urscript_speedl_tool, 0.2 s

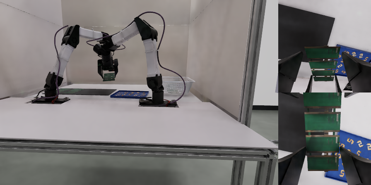R -211 96 1155, -7 64 76, 99 -6 14, 79. L -229 75 1273, 2 93 36, 99 -7 14, 94. Camera 226, 0 18 98, 100 0 0

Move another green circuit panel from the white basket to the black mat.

speedl(in_tool([0.000, 0.000, 0.000, 0.00, 0.00, 0.00]), a=5) # right
rq_move(59) # right
speedl(in_tool([0.000, -0.001, -0.003, 0.00, 0.00, 0.00]), a=5) # left
rq_move(0) # left
